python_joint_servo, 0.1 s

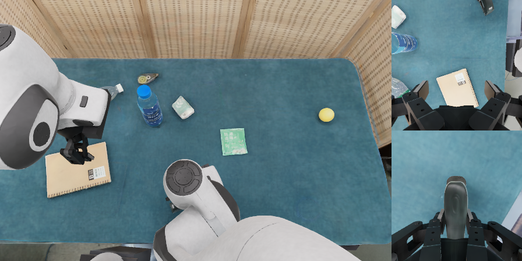R joints 15 -4 35 -163 7 160 61, 240 23 86, 0 0 -100, -88 -47 0, 29. L joints 0 -40 0 -153 -1 113 46, 333 250 316, -1 -2 -100, -100 0 1, 85. Camera 147 -10 879, 37 4 -93, 8 -100 0
right.servo_j([0.266, -0.063, 0.605, -2.842, 0.118, 2.785, 1.063])
right.gripper.move(0.029)
left.servo_j([0.002, -0.690, 0.007, -2.670, -0.018, 1.969, 0.802])
left.gripper.move(0.085)

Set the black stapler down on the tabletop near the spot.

right.servo_j([0.225, -0.029, 0.594, -2.785, 0.050, 2.764, 1.119])
right.gripper.move(0.000)
